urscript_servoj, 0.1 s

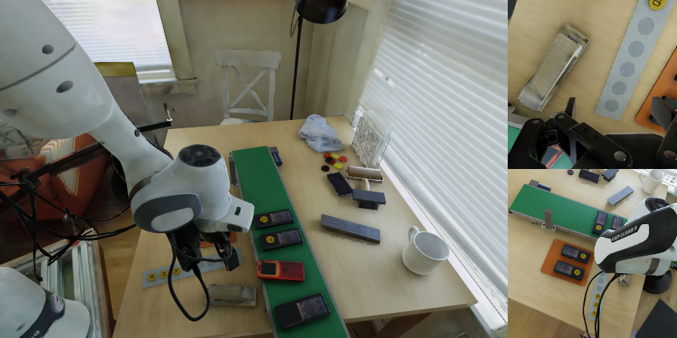R joints 4 9 -8 -157 2 165 -6, 392 -30 71, 0 0 -100, -4 100 0, 88. Camera 303 -359 679, 38 63 -68, 85 -53 -2
servoj([0.0631, 0.1494, -0.1318, -2.7370, 0.0274, 2.8845, -0.1082])
rq_move(1)

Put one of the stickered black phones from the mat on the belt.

servoj([0.0741, 0.1794, -0.0675, -2.6823, -0.0026, 2.8583, -0.2661])
rq_move(0)
